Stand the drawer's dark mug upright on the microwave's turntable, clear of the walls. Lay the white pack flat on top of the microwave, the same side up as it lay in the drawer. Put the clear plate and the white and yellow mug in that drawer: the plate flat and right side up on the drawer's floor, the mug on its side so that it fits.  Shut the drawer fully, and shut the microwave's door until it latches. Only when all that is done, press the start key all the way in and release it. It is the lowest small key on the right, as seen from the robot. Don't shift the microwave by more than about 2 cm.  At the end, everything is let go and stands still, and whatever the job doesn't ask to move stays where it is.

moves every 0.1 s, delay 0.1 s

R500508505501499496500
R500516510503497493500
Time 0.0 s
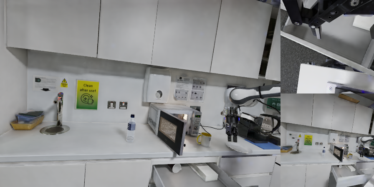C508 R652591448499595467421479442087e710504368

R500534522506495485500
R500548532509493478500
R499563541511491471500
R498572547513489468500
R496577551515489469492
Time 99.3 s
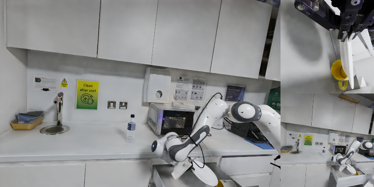C508 R604648459585549521449585508006e635538428

R496549514486483491494
R496539513490487494494
R496531512493491498494
R497527511496494500494
R498524510497495500494
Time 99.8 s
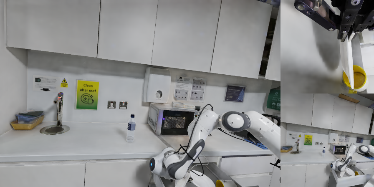C508 R605667461586543528458590488006e628552431

R499522510498496501494e494511498
R498516509499497501514e496507497
R497509507499497501508
R497505506498497503513
R497505505496497506505
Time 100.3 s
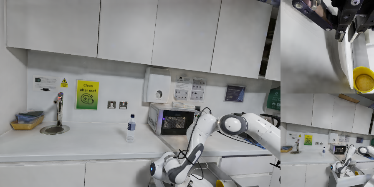C508 R606673463585543529459590487014e627555431

R498506505495498509511
R501505505495498510506
R504503505495498511510
R506502504494498511506
R507501502494498511510
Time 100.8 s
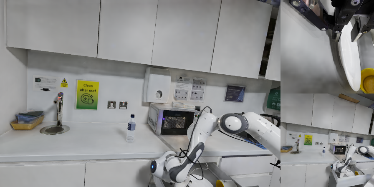C508 R604675464582550529453587484028e628554432

R507500500495498510505
R505500499495497508500
R504500498496497506500
R503500497497497505500
R502500498497497504500
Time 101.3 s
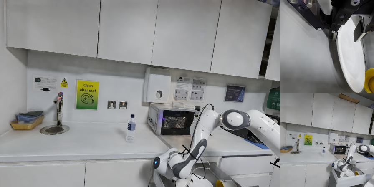C508 R606676465579556527447583482036e632549434

R502500499498498504500
R502500500498498503500
R503500501499498502500
R502500500
hold
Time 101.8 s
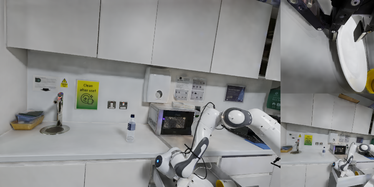C508 R606676464576559527444581480036e633546434

hold
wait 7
R489499497
R480499494
R476490492
R476484490
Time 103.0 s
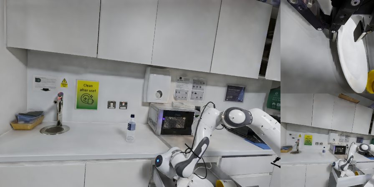C508 R604675464575560529444580479036e634545434

R478466490500503500500
R480449492501505502500
R483439491502507504500
R485435489502507505500
R489439471501501504492
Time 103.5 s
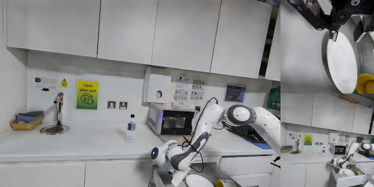C508 R595660463573561530441579483036e634540430

R493447453499495503492
R499457431497486500484
R504463418496480497490e515459454
R508471410495476495483e514462450
R510475408494474495490
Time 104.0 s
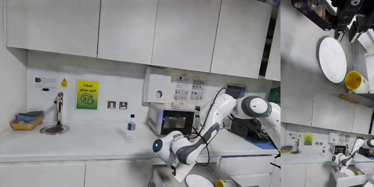C508 R588642445566564540442577474017e639527420

R511488415494474496485
R511500423493475497493
R512522444493480498493
R512539462494484499500
R510548482495488500500
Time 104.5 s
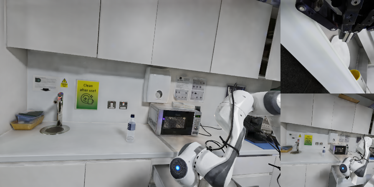C508 R589639414553564556457577452001e641520406

R507552493496491501500
R502541504497495501500
R498530512
R495518518500499501500
R493511520
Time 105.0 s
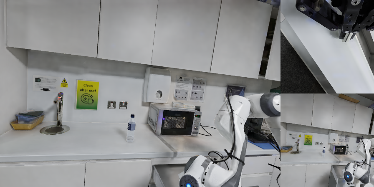C508 R592652413546566560464575445000e638523406

R492508522500500502500
R491507527501499502500
R489507537501498502500
R488507546502497502500
R487506552503496502500e501501508
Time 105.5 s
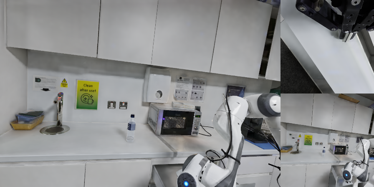C508 R590653420544565562463576446000e638523408

R487506556503496502500e501501508
R486504563504495503500
R484502569505494503500
R483501575506494503500
R482501579506494503500
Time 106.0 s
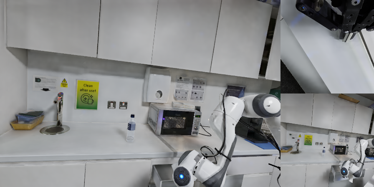C508 R586654440539562568464578449000e639524411

R482501580506494503500
R482501579506494502500
R483502568505495502500
R485504557504496502500
R486506547503497501500
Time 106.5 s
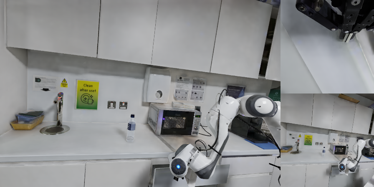C508 R581653467530557576466581453000e640525417

R486508540502497501500
R487509534501497501500
R488509530
R489509525500498501500
R490509521
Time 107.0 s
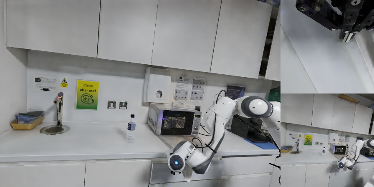C508 R579652480527555579467582454000e640526420

R490509518
R491509517500499501500
R491509517
R491509517
R491509515
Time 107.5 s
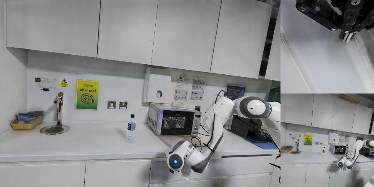C508 R578652483526554580467583455000e640527421

R492509512
R492509510
R493509509
R493509508
R493509508
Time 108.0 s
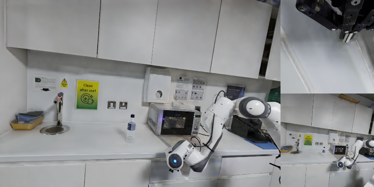C508 R577652485526554580467583455000e640528422

R494508508
R500500500
R500500500
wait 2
R502497489
R504496477
R510485469
